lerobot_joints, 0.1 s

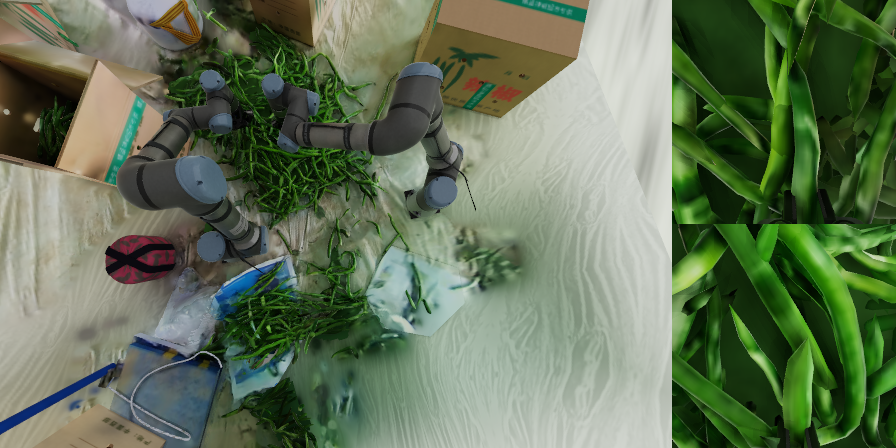R joints -30 -125 -83 -62 90 56, 466 75 73, 0 0 -100, 5 -100 0, 11. L joints -95 -110 -109 -52 90 171, 535 274 63, 0 0 -100, -6 100 0, 14. Camera -101 -13 1154, 8 -2 -100, -23 -97 0
{"right_j1.pos": -30.4, "right_j2.pos": -125.3, "right_j3.pos": -82.8, "right_j4.pos": -61.7, "right_j5.pos": 90.0, "right_j6.pos": 56.1, "right_grip.pos": 12, "left_j1.pos": -95.0, "left_j2.pos": -109.6, "left_j3.pos": -108.8, "left_j4.pos": -51.6, "left_j5.pos": 89.9, "left_j6.pos": 171.4, "left_grip.pos": 16}

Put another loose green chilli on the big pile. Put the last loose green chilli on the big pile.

{"right_j1.pos": -30.4, "right_j2.pos": -125.2, "right_j3.pos": -82.8, "right_j4.pos": -61.8, "right_j5.pos": 90.0, "right_j6.pos": 56.2, "right_grip.pos": 11, "left_j1.pos": -95.0, "left_j2.pos": -109.6, "left_j3.pos": -108.8, "left_j4.pos": -51.6, "left_j5.pos": 89.9, "left_j6.pos": 171.4, "left_grip.pos": 16}
